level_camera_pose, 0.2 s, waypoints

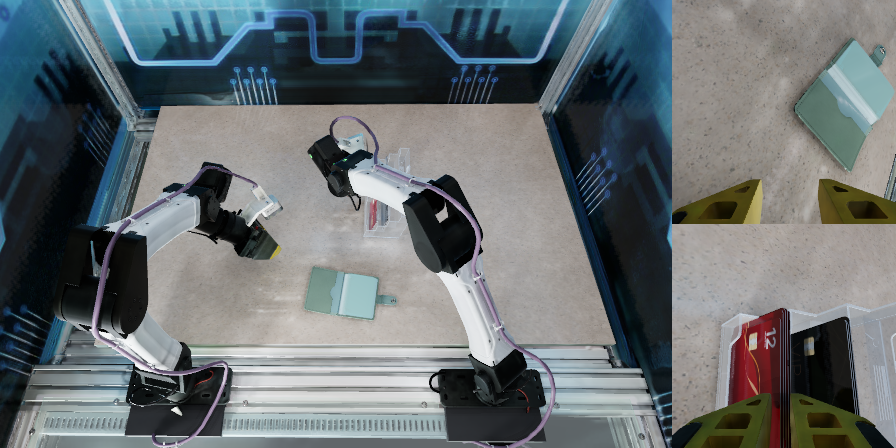R 83 870 652, 43 67 61, 86 -50 -5, 8. L -142 841 442, 69 73 -1, 48 -46 -75, 29. Camera 933, -1 86 51, 100 1 0
R521718413543567561586450495008 L464710360569573499548454425029

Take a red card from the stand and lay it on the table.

R521719413543567561586449495008 L465710360568573499548454425028
